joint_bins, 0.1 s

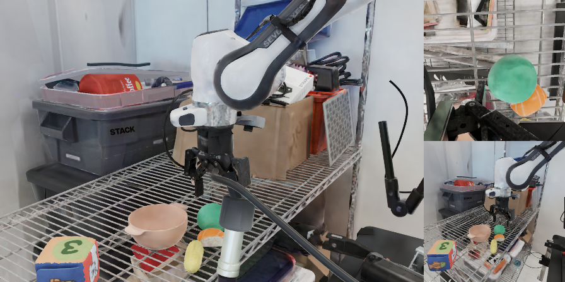R joints -47 51 38 -102 -44 136 -75, 619 -137 72, -3 0 -100, -100 1 3, 88. Camera 148 540 447, 56 -78 -28, -81 -58 0

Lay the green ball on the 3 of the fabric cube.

130 131 126 130 127 130 128 254
